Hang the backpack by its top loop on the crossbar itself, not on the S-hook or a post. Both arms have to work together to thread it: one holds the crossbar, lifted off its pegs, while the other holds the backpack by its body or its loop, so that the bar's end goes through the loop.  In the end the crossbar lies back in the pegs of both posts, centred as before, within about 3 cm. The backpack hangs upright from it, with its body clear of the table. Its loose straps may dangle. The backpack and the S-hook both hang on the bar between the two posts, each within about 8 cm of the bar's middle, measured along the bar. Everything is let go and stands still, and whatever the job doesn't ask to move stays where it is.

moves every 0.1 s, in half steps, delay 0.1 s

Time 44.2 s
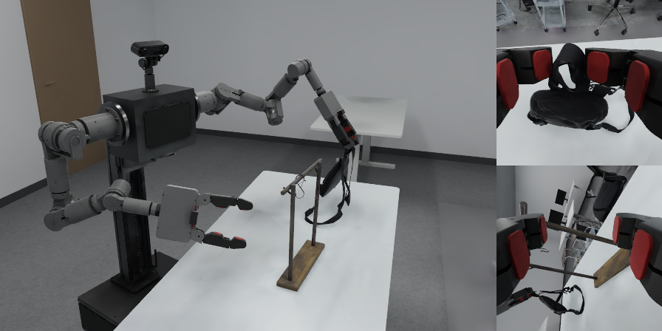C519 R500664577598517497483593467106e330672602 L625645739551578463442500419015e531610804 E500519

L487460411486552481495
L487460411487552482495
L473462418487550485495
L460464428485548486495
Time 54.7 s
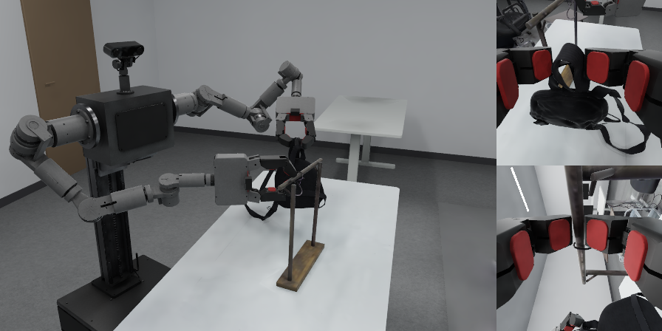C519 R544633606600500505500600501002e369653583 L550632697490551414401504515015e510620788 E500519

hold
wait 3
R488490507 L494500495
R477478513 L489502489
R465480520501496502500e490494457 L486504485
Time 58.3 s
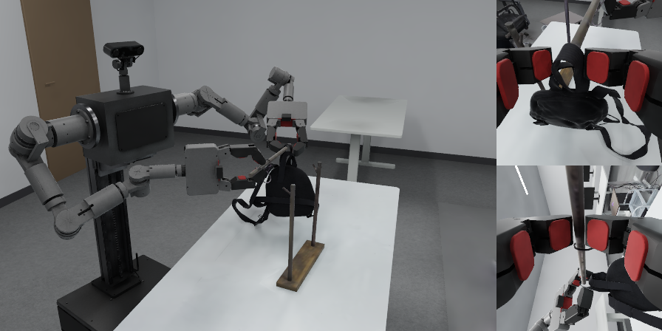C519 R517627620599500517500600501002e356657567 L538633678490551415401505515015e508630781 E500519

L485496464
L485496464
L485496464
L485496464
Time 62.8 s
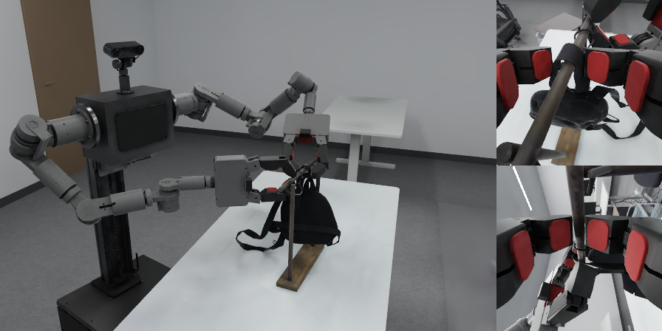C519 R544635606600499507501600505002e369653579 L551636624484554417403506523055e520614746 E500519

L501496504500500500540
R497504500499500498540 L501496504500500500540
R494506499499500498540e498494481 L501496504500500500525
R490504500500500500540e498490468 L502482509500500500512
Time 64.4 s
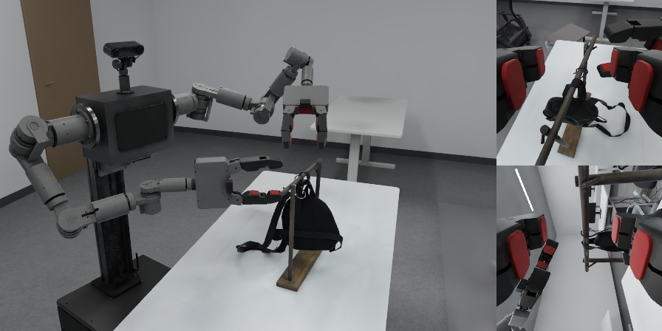C519 R528635605600497507502600505106e358656567 L552609633488553416402507518106e523599749 E500519

hold
hold
hold
hold
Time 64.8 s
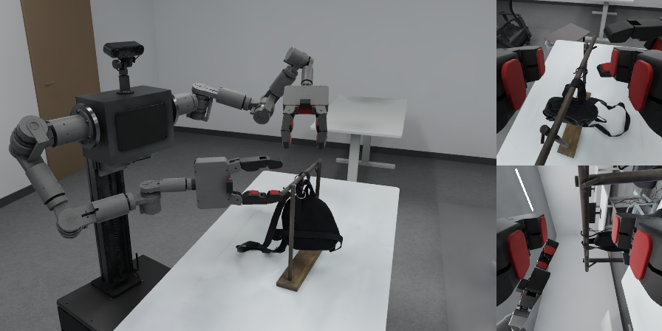C519 R528635605600497507502600505106e358656567 L552609633488553416402507518106e523599749 E500519

hold
hold
hold
hold
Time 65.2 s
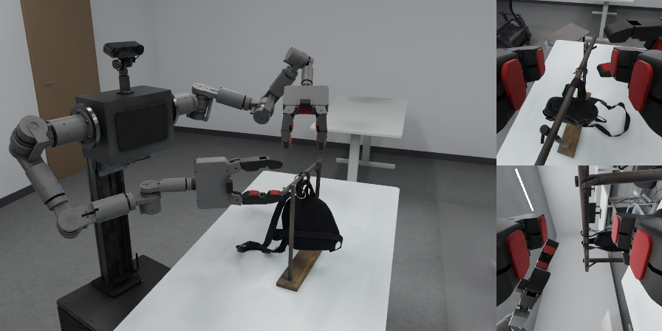C519 R528635605600497507502600505106e358656567 L552609633488553416402507518106e523599749 E500519

hold
hold
hold
hold
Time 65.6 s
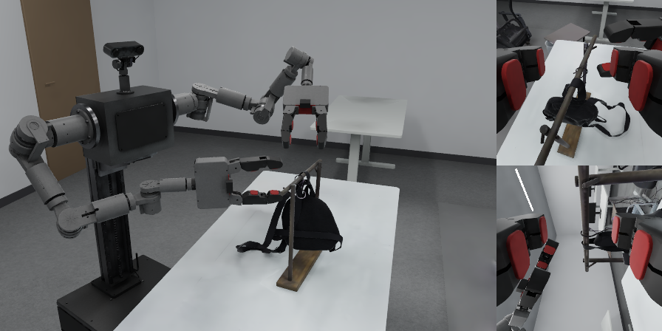C519 R528635605600497507502600505106e358656567 L552609633488553416402507518106e523599749 E500519

done
